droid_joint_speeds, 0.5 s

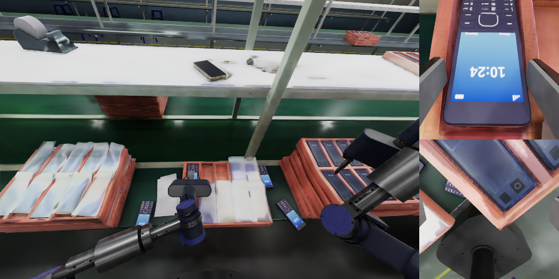R joints 144 -91 -50 -111 -59 144 -19, 423 -477 313, -3 -1 -100, -68 -73 2, 89. L joints 56 95 -32 -70 14 78 -74, 565 64 68, 67 -1 -74, -2 -100 0, 56. Camera 203 37 754, 67 -8 -74, -6 -100 5

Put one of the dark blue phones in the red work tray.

[0.00, 0.00, 0.00, 0.00, 0.00, 0.00, 0.00, 0.01, 0.00, 0.00, 0.00, -0.01, -0.01, 0.00, 0.01, 0.25]
